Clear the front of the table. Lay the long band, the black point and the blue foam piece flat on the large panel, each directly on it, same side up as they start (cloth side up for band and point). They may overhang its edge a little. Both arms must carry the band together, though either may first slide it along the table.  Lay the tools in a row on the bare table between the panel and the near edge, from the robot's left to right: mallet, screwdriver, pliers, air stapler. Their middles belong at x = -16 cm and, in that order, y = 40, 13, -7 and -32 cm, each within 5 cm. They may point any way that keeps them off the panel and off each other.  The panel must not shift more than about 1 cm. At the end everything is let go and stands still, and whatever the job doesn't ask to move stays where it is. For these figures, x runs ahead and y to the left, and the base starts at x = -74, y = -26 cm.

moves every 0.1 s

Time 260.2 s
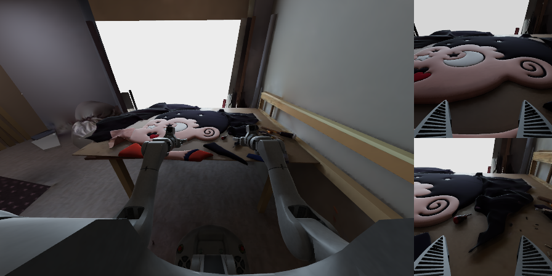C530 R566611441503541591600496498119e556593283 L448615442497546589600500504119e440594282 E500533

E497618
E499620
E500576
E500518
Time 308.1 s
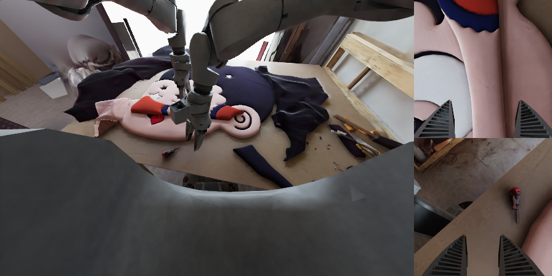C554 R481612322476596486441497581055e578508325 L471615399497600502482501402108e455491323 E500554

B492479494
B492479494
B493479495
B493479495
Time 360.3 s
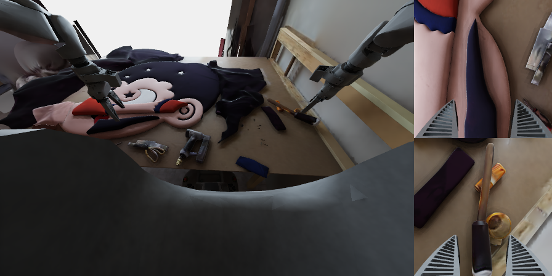C554 R643611385510595529569472567083e627502285 L384613374498600501519501402096e398484300 E500554

R515511473497503504500e508507483
R506504490e503503493
R503502496
R502501498
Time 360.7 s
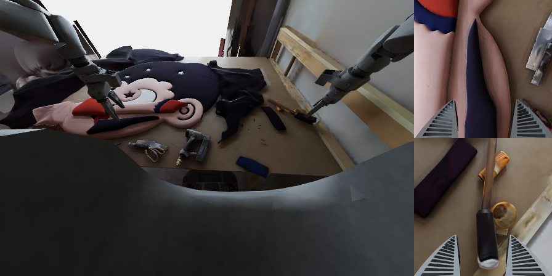C554 R645612381508596527571475566083e629504281 L384613374498600501519501402096e398484300 E500554

R501501498
R501501498
R501501498
R500501498
hold
L505498505501501500500e501499500
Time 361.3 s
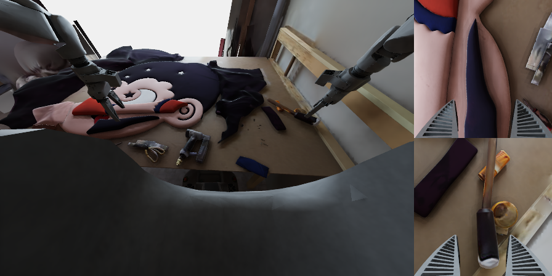C554 R645613381508596527571475566083e629504281 L385613374498600501519501402096e399484300 E500554

L521495519503502499500e507496506
L545492536506504499500e517493514
L573491547507506499500e527491521
L599491551508508498500e536491526
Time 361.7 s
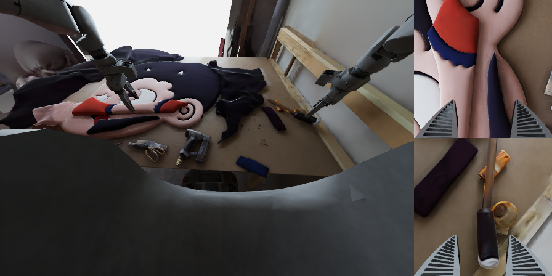C554 R645613381508596527571475566083e629504281 L407608391500599511513511401096e407481306 E500554

L623497545507510496500e545493529
L643503530505512496500e553495530
L660511508503513495500e560499529
L669520480501514495500e565502525
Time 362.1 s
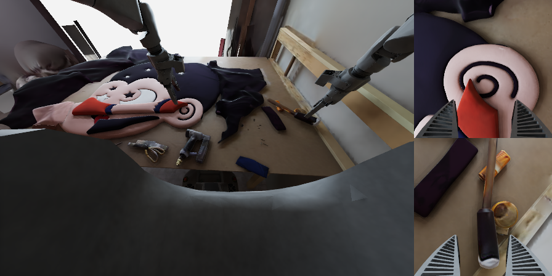C554 R645613381508596527571475566083e629504281 L468607402511597519499520402096e427479316 E500554

L600517477499509498500e541503514
L598521458497510499500e542506511
L632524433496512497500e557509511
L594520442496510498500e541508507
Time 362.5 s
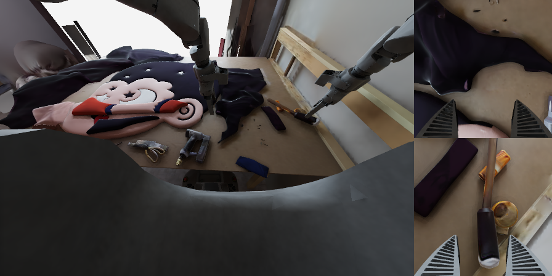C554 R645613380508596527571475566083e629504281 L515614384518597515486517403096e447481321 E500554

L579523429495510500500e540510503
L599523399494512499500e552512500
L568519420494510500500e538510499
L550518418494510502500e535511497
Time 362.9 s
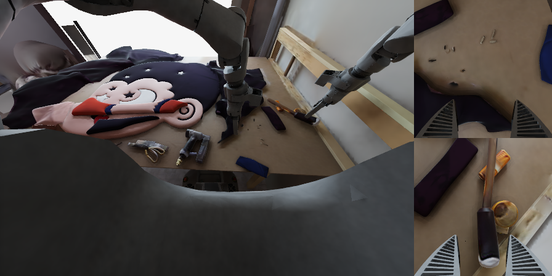C554 R645613381508596527571475566083e629504281 L545620353521598506473511404096e462485321 E500554

L559515395494512501500e542512493
L556514376492515502500e544513491
L534511395494513503500e536512490
L520507421495510502500e526509492
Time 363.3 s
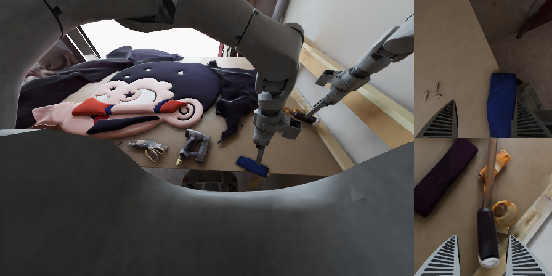C554 R645613380508596527571475566083e629504281 L564624312519598494457503410096e476489318 E500554

L509504451497506501500e515506495
L502502479e506503498
L499501493
L499501497
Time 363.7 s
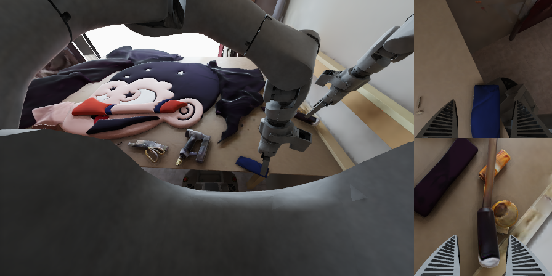C554 R645613380508596527571475566083e629504281 L566624303519598492454502411096e479490317 E500554

L499501497
L499501497
L499501497
L500501498
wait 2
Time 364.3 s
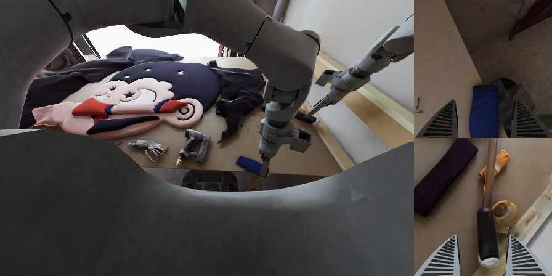C554 R645613380508596527571475566083e629504281 L566624303519598492454502411096e480490317 E500554

hold
hold
L502512500500501500484
L503521500500502500484
L505519499500502500493
